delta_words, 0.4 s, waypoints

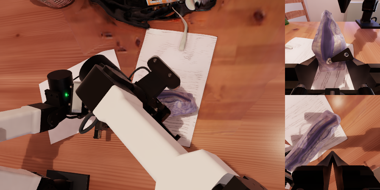R -224 598 76, -1 100 -6, 68 -4 -73, 0. L -333 672 114, 96 27 -7, -7 0 -100, 53. Camera 744, -40 90 19, 92 40 0

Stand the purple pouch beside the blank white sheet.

R right 41 down 6 near 11 tipaway 9 ccw 31 tipright 1 L left 75 up 22 away 21 tipnear 1 ccw 15 tipleft 1 close 41
